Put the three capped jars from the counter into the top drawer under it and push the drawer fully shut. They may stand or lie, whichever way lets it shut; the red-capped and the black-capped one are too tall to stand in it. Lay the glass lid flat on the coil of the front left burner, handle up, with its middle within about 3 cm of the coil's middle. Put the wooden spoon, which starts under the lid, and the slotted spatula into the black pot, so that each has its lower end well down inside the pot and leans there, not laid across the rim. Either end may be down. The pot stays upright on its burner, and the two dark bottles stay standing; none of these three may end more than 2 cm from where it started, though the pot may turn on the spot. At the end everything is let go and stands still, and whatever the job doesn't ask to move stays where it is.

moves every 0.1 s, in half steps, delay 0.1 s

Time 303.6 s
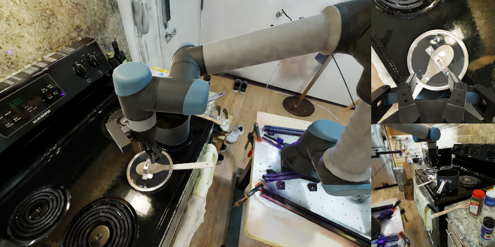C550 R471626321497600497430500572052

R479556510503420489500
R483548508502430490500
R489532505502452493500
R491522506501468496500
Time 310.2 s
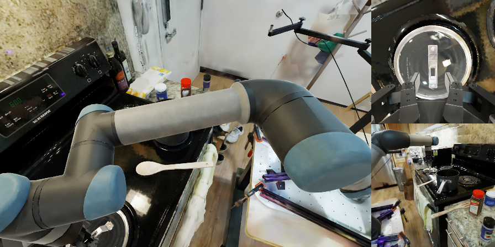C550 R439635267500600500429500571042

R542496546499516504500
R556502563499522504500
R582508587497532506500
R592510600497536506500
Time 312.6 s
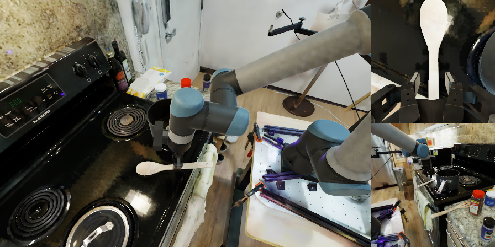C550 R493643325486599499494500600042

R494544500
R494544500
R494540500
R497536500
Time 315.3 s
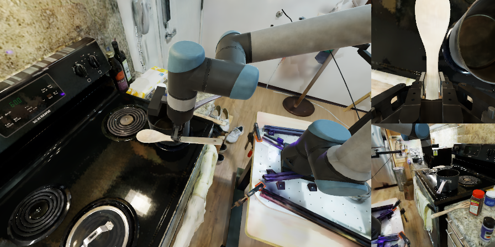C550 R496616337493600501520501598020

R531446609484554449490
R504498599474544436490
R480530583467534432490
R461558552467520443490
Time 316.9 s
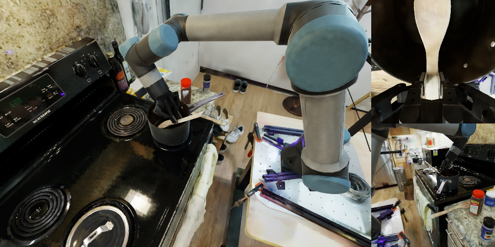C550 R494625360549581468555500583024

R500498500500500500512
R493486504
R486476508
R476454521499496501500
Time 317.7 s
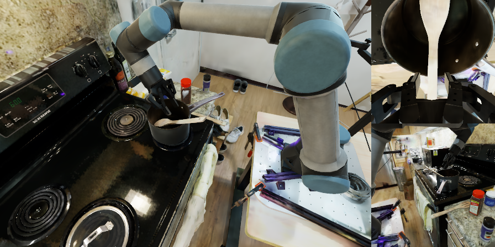C550 R491616366551581472545503589040

R553482532491430517500
R566486534490414518500
R569490531491410520500
R573496524491408520500
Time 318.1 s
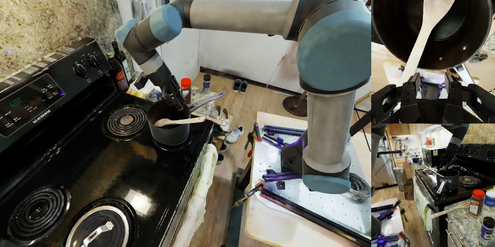C550 R499614371552585488505511599040

R576500521491408520500
R578508517488410520500
R576512515487410521500
R573518512484410524500
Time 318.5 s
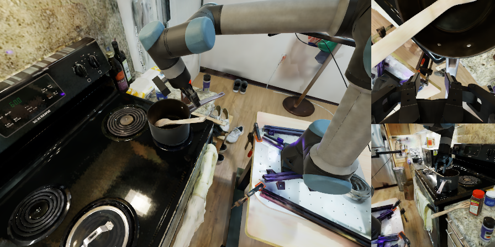C550 R513616375541591509449514585040

R572522511483410525500
R573530512486410520500
R573536515491410514500
R572546519500408508500
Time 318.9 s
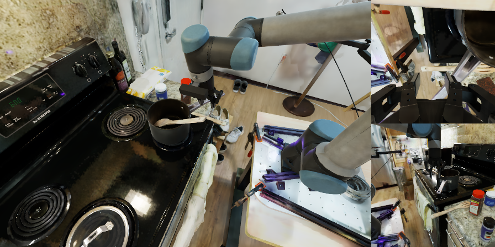C550 R525621377520596517410511542040

R570552521504406507500
R565562526506406509500
R562568529504406510500
R555576536503408511500
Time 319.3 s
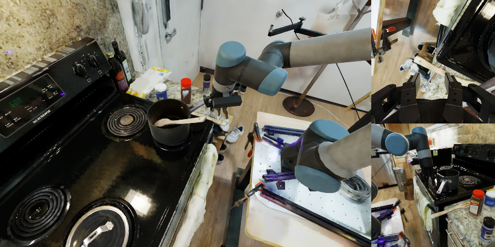C550 R538632381502597525401506484040

R552580536503408511500
R546584539505410511500
R545586537505410511500
R538576533504422510500
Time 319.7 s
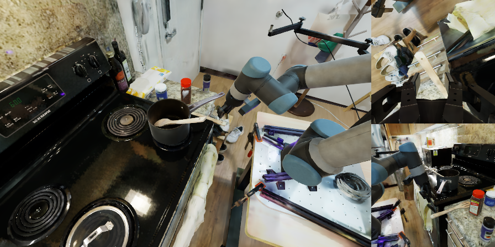C550 R547647388481596522426501433040

R534564529504432507500
R522542517503456506500
R517530512503470503500
R507512504501488501500
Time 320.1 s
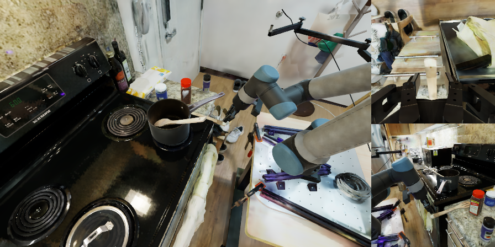C550 R552658393469594514457500410040

R503506503
hold
hold
hold
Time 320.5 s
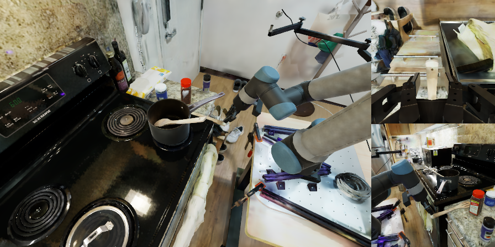C550 R552659393468594514461500408040

hold
R497508500
R494518503
R490534504
R489542505
R486546505
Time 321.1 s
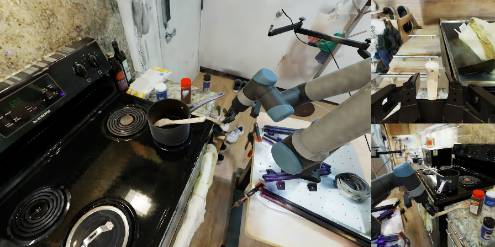C550 R551663394468594514461500408040

R486546505
R489540505
R491534503
R496518501499500499460
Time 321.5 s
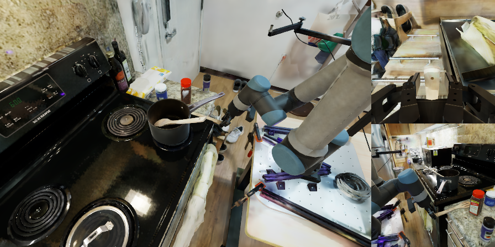C550 R549670395468594514461500408040

R497508500499500499460
R500500500500500500462
R500500500500500500476
R500500500500500500476
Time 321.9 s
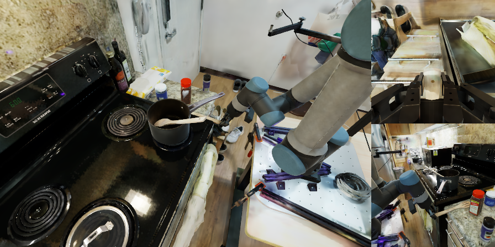C550 R548672395468594513461500408024

R500500500500500500476
hold
hold
hold
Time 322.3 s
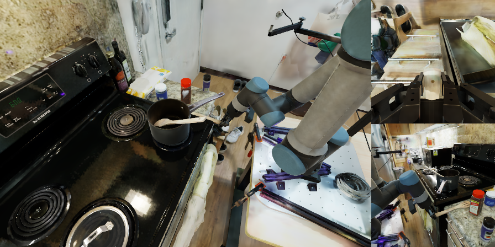C550 R548672395468594514461500408024

hold
R504488501
R508474503
R520452514504490507490
R525438526510482513490
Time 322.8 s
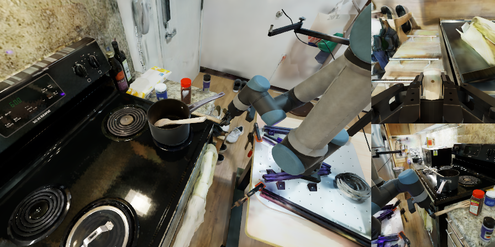C550 R549669395468594513461500408024

R528422543512472519490
R526414550514468517490
R519404563514462514490
R512398569514460512490
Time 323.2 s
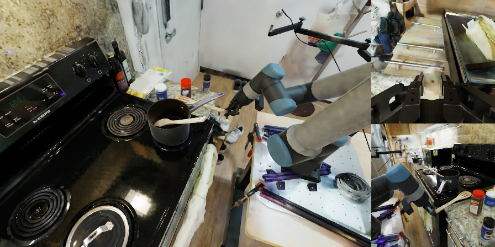C550 R554656402457589513477503403024

R498388572510458502490
R492380569507458496490
R483374534503464486490
R480374503499470482490
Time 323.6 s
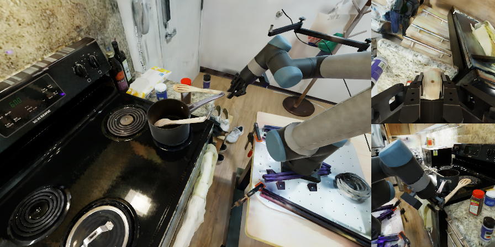C550 R554636415454588506503508400024

R475386449493482473490
R474396422491490470490
R468414392491500465490
R465422386492502463490
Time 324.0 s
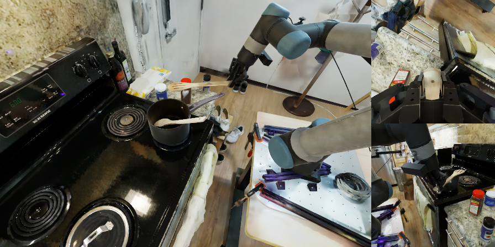C550 R550616406468595497514502401024

R454438381494508459490
R449448382495510457490
R437462386499518448490
R431468389502522442490
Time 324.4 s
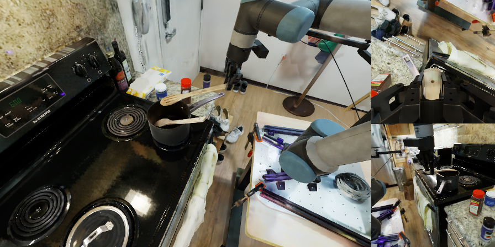C550 R541605384494600494509495401024

R432480410506528444490
R442488428508528451490
R460506458505524465490
R474514473503518475490
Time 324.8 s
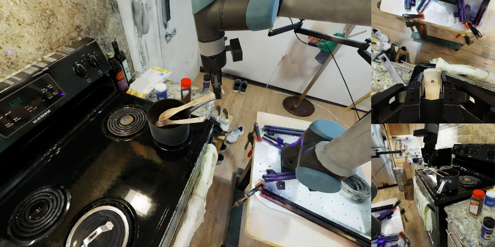C550 R530601369526596495491498400024

R489524489503510489490
R494526494503504494490
R500520500
R500510500
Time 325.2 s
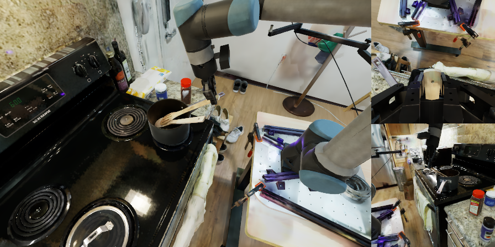C550 R528605366534594495485500401024

hold
hold
R500502500500500500516
R500500500500500500516
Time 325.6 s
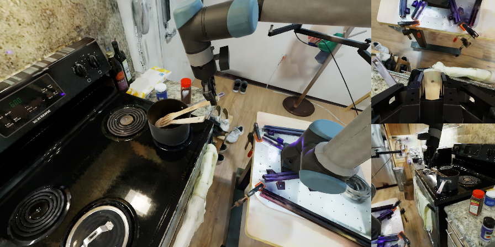C550 R528606366534594495485500401024

R500500500500500500516
R500500500500500500509
R496486501
R490472501
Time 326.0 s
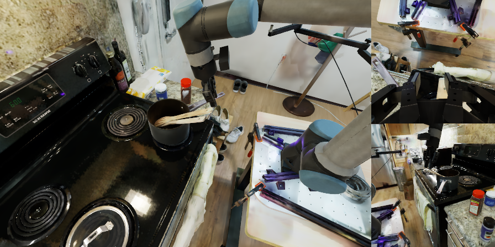C550 R528605366534594495485500401040

R487450510496502499500
R487440515492504497500
R505456531482512493500
R523480541473516490500
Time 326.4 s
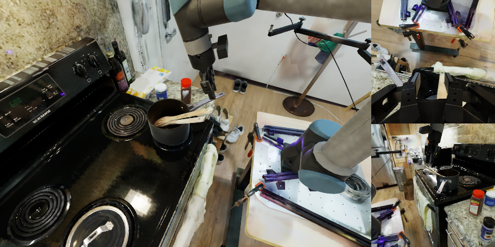C550 R526597368535593491483497401040

R554508564459526484500
R570518580449532479500
R586546595442540475500
R592564600438542474500
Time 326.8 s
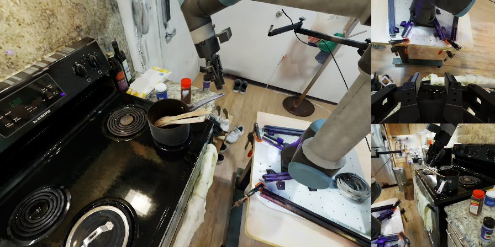C550 R536598380541583462466475409040

R590586599441542474500
R586596595444542474500
R575610589447542474500
R569616586445544475500
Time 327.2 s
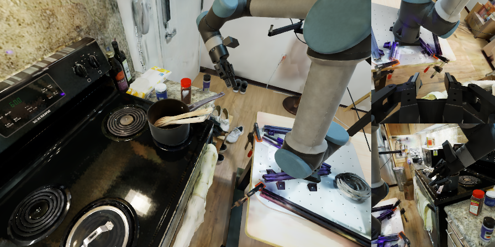C550 R552614397538555426439455435040

R558622583447544474500
R551626579449546474500
R541630580454548472500
R536634580457552472500
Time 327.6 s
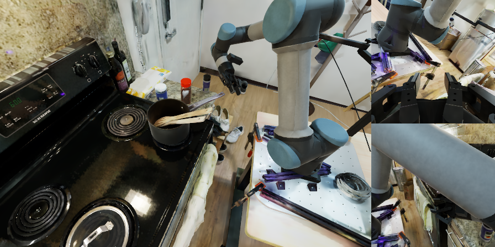C550 R563636412520522405418451471040

R529636581461556471500
R523636581465560470500
R511636584471566467500
R504638588475570466500
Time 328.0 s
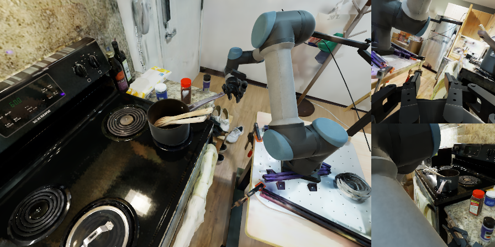C550 R568661427486498401407466514040

R480632586481574466500
R459622584485574464500
R435588566491562467500
R427562551492548472500
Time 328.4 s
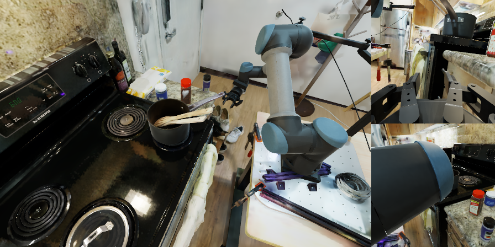C550 R563683442443494418418489557040

R439532529496528482500
R456518521497518489500
R480506508500506494500
R491502506
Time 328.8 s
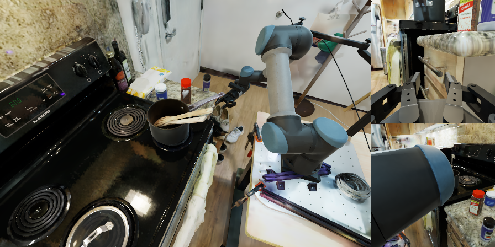C550 R553690447429499429429500571040

hold
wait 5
R490500493
R482502481
R469502468
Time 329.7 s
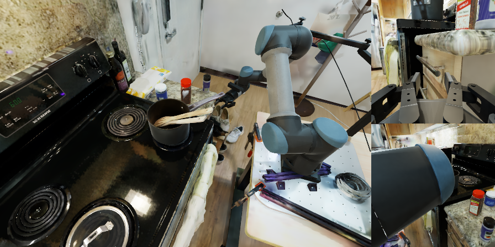C550 R552690447429500430430500571040

R465502464
R472500466
R483500469
R510498473
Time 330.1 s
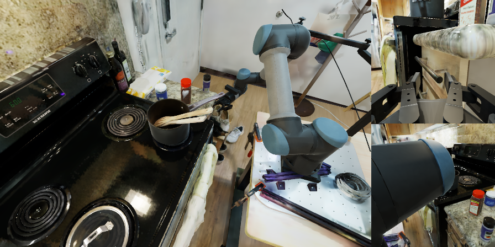C550 R547691441429500430430500571040

R529498478
R560498473500496500500
R575498466500494500500
R587498460499492501500
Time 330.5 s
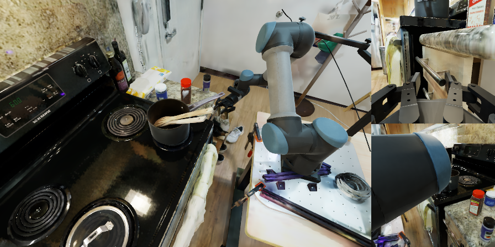C550 R553691436429501429429500571040

R587500460499492501500
R580500464500492500500
R574500470500494500500
R561498505
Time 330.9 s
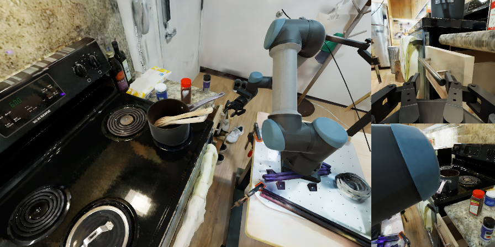C550 R568691430433500426426500567040

R555498536
R527500557501494499460
R508502557503490497460
R462504550507478493463
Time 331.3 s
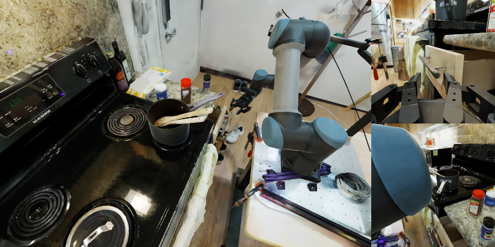C550 R575690436435501424424499565029

R433504546510472493478
R413506540511466492494
R416506540511468492500
R439506529507476493500
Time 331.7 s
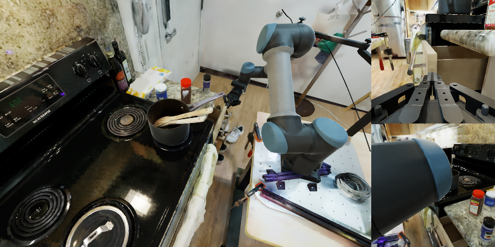C550 R564691446449510415414499551001

R459504518504484496500
R484506504500494497499
R493506498
R501506496
